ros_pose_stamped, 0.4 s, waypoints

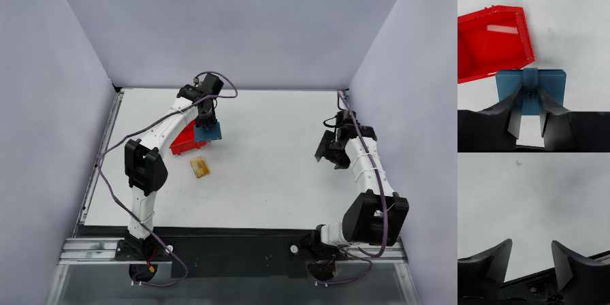R 280 -354 138, 32 -16 -93, -45 -89 0, 60. L 428 95 166, 48 5 -88, 14 -99 2, 20. Camera -164 9 946, 51 0 -86, 0 -100 0
right_pose: {position: {x: 0.2797, y: -0.3542, z: 0.1380}, orientation: {x: 0.957, y: -0.227, z: 0.177, w: 0.044}}
right_gripper: {position: 0.0597}
left_pose: {position: {x: 0.4283, y: 0.0948, z: 0.1660}, orientation: {x: -0.966, y: -0.070, z: -0.250, w: 0.008}}
left_gripper: {position: 0.0196}

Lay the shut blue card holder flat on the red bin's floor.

right_pose: {position: {x: 0.2797, y: -0.3542, z: 0.1380}, orientation: {x: 0.956, y: -0.227, z: 0.178, w: 0.044}}
right_gripper: {position: 0.0603}
left_pose: {position: {x: 0.4796, y: 0.1952, z: 0.1517}, orientation: {x: -0.952, y: -0.182, z: -0.242, w: 0.052}}
left_gripper: {position: 0.0089}
